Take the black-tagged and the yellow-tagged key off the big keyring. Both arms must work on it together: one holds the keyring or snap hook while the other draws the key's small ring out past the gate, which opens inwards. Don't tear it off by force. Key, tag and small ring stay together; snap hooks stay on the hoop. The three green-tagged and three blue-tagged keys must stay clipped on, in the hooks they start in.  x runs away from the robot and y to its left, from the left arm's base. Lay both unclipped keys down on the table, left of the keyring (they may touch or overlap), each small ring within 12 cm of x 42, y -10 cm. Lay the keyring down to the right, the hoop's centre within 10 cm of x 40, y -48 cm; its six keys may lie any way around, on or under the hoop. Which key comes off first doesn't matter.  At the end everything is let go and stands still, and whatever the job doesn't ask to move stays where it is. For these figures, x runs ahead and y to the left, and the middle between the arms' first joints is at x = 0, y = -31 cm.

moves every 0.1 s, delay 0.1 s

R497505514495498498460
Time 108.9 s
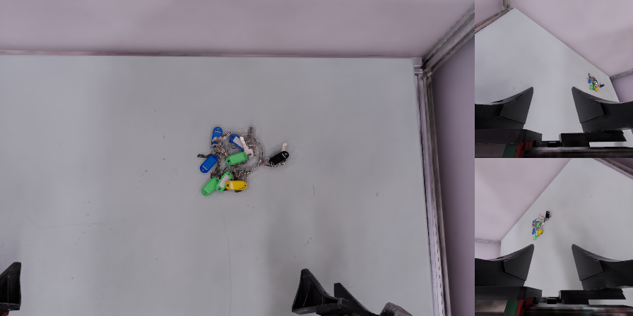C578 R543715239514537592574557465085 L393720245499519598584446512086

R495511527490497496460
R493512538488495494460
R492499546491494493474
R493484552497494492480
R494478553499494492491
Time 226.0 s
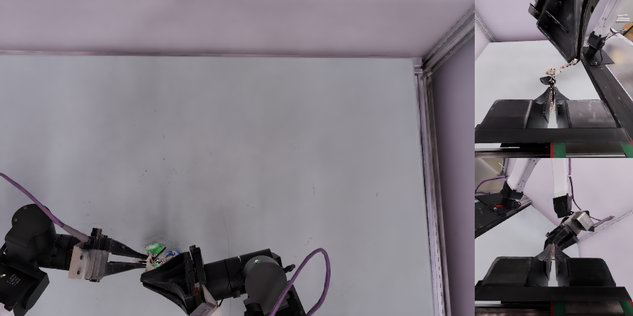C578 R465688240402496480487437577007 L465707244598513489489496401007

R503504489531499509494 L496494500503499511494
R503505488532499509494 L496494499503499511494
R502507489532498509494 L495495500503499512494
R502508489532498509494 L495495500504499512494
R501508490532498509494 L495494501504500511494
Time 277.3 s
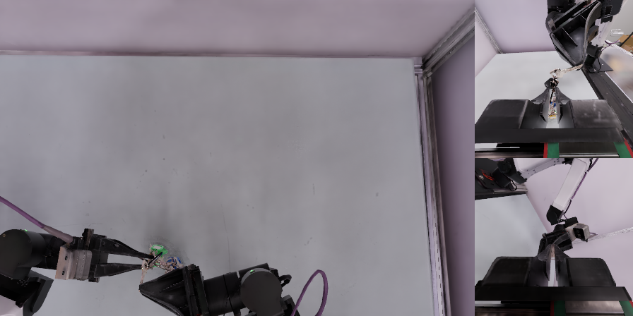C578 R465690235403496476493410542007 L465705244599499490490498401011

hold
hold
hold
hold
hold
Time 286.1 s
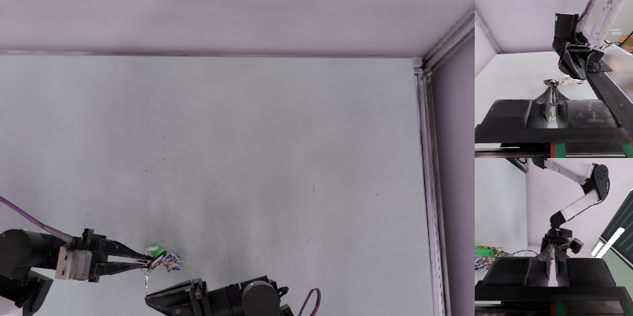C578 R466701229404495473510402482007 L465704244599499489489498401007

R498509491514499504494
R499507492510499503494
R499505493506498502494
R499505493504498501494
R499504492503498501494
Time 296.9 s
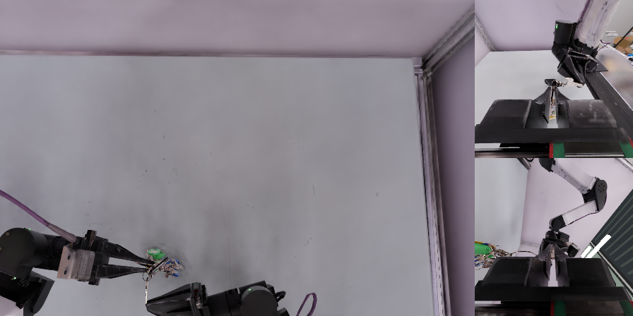C578 R465705226404496472514406468007 L465705243599500487487494401008

R502501499 L500496504504499499500
R502501499 L500496504504498499500
R502501499 L500495504504498499500
R502501499 L500496504504498499500
R502501499 L500496504504498499500
R502501499 L500496504504499499500
R502501499 L500496504504498499500
R502501499 L500496504504498499500
R502504500 L500495504504498499500
R503506501 L500496504504498499500
R503508502 L500496504504499499500
R504509503 L500496504504499499500
R503508502 L500496504504499499500
R503507502 L500496504504499499500
R503506501 L500496503504499499500
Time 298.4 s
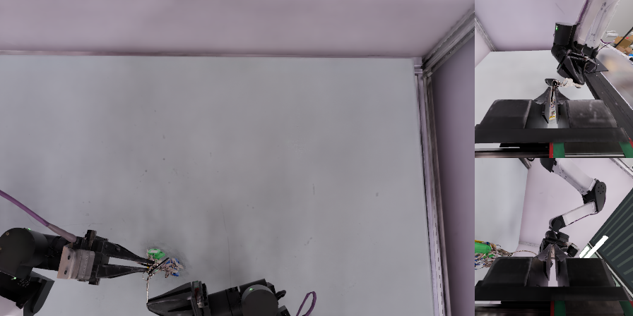C578 R465706226404495471515408465007 L465705243599500487487494401008

R503506501 L500496503504499499500
R503506502 L500495503504499499500
R503506502 L500496503503499499500
R503506502 L500496503503499499500
R502506501 L500496503503499499500
R502506502 L500495503503499499500
R502506502 L500496503503499499500
R502506502 L500496503503499499500
R502506502 L500496503503499499500
R502506502 L499496503503499499500
R502509502 L500496503503499499500
R503511503 L500496503503499499500
R503513504 L499496503503499499500
R503515504497501498494 L499495503503499499500
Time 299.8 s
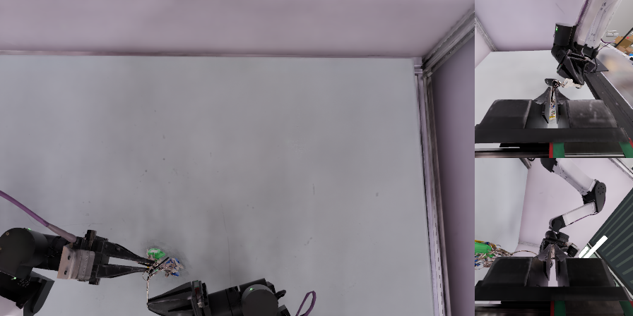C578 R465707227404495471516408464007 L465705243599500487487494401008

R503514504497501498494 L500495503503499499500
R502512503496501498494 L500495502504499499500
R503511503496501498494 L500495502504500499500
R503510503495501497494 L499495502503500499500
R503510503495501497494 L499495501503500499500
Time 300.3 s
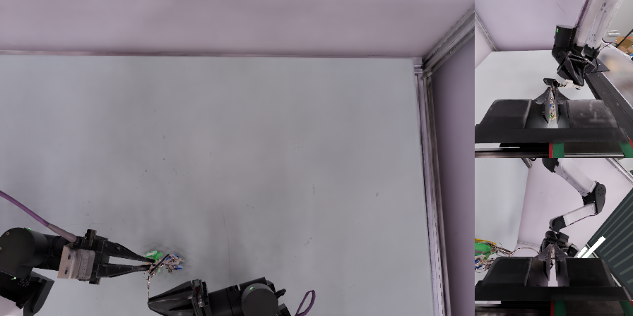C578 R466708227404495471516409462007 L465705243599500488488495401008

R502510503495501497494 L500495501
R502509503495501497494 L500496501
R502509503494501497494 L500496501
R502509503494501497494 L500496501
R502508503494501497494 L500496501
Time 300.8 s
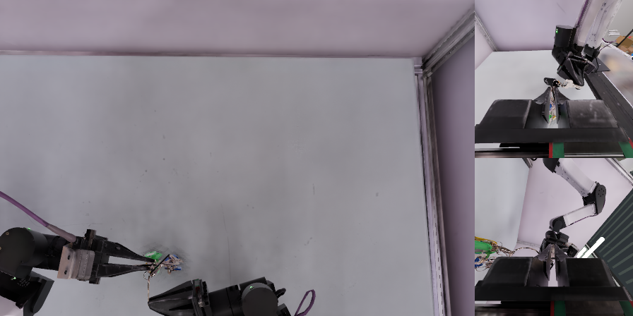C578 R466708227404495471516409461007 L465705243599500488488495401008

R502508503494501497494 L500496500
R502508503494501497494 L500496500
R502508503494501497494 L500496500
R502508503494501497494 L500497500
R502508503494501497494 L500497500
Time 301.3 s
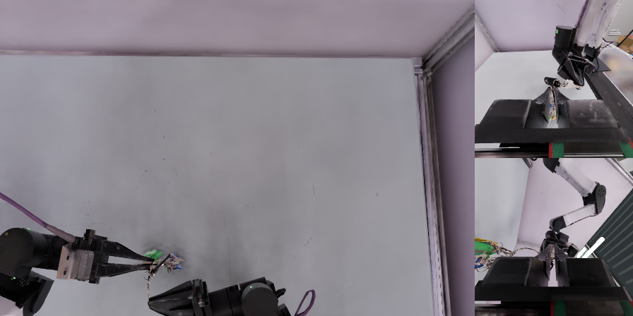C578 R466708227404495471516409461007 L465705244599500489489496401008

R502508503494501497494 L500497500
R502508503494501497494 L500498500
R502508503494501497494
R502508503494501497494
R502508503494501497494
R502508503494501497494
R502508503494501497494
R502508503494501497494
R502508503494501497494
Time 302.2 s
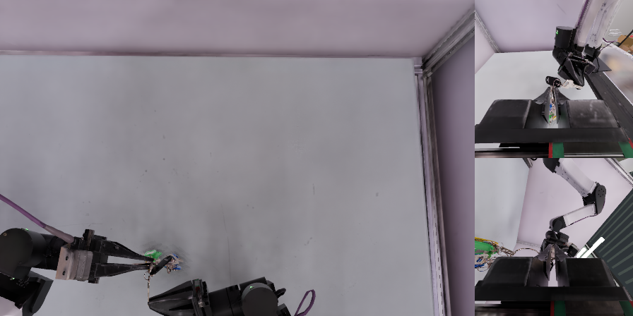C578 R466708227404495471516409461007 L465705244599500489489497401008

R502508503494501497494
R502508503493501497494
R502508503493501497494
R502508503493501497494
R502509503493501497494
R502509503493501497494
R502509503493501497494
R502509503493501497494
R502509503493501497494
R502509503493501497494
R502509503493501497494
R502509503493501497494
R502509503493501497494
R502509503493501497494
R502509503493501497494
R502509503493501497494
R502509503493501497494
R502509503493501497494
R502509503493501497494
R502509503493501497494
R502509503493501497494
R502509503493501497494
R502509503493501497494
R502509503493501497494
R502509503493501497494
R502509503493501497494
R502509503493501497494
R502509503493501497494
R502509503493501497494
R502509503493501497494
R502509503493501497494
R502510505493501497494
R502511507493501497494
R501512509493501497494
R501513511493501497494
R501514512492501497494
R501514513492501497494
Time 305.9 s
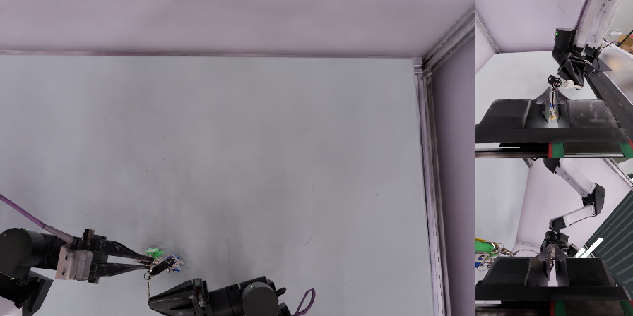C578 R466708227405495470517410460007 L465704244599499489489497401008

R501513512492502496494
R501512512491503496494
R501511511490503496494
R501511511491503496494
R501510511491503496494
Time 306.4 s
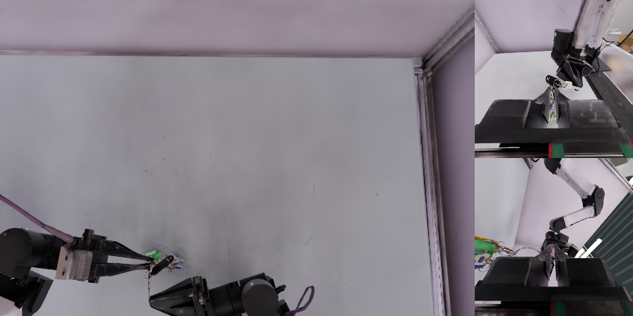C578 R466709227405495469518411459007 L465704244599499489489497401008

R501510511491503496494
R500510510491503496494
R500509509493503497494
R499503513497506499494 L501504492498503501500
R499495515503508502494 L504512484494506502500
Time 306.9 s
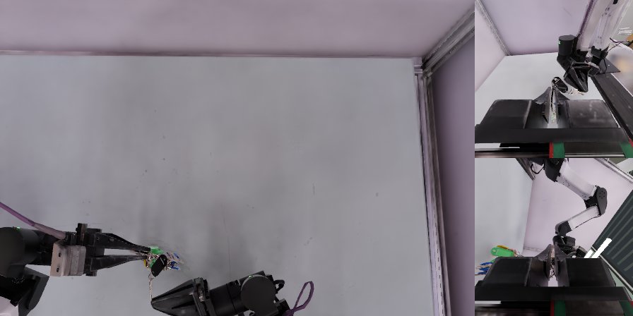C578 R466713226406496465515406470007 L464702248600498494494502400008

R499492514505508503494 L504513484494506502500
R499491514506508503494 L503513485494506502500
R499490512506507503494 L502513486494505502500
R499492510505506502494 L501512487494505502500
R499493508504505502494 L500512490494504502500
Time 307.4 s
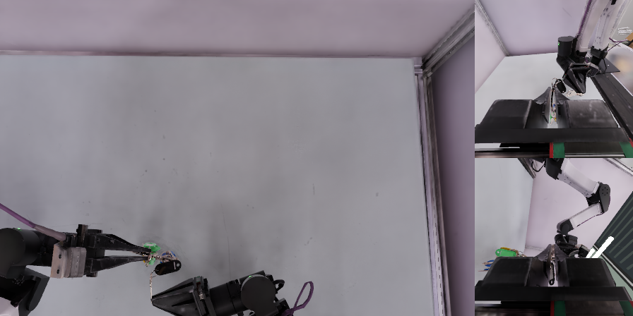C578 R466714227406496467514405471007 L464701248600498494494503400008

R500493505504503502494 L499509493495503502500
R500494503504501502494 L499507496496502501500
R500495501 L500506497496501501500
R499497500 L500504499
L500503500
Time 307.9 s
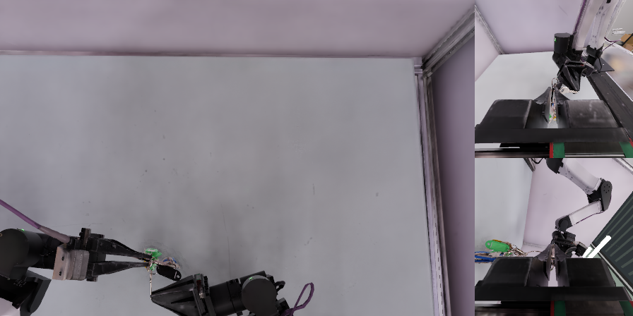C578 R466713229405496470514407467007 L464703245600499490490499400008

L500502501
L500502501
L500502501
L500502501
L500502501
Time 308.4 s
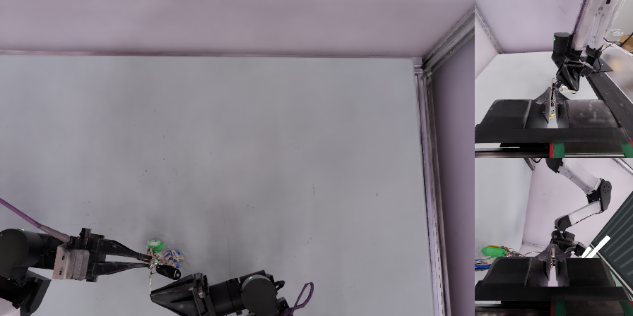C578 R466712229405496470515407467007 L464704245600499490490498401008

L500501501
L500501501
hold
hold
hold
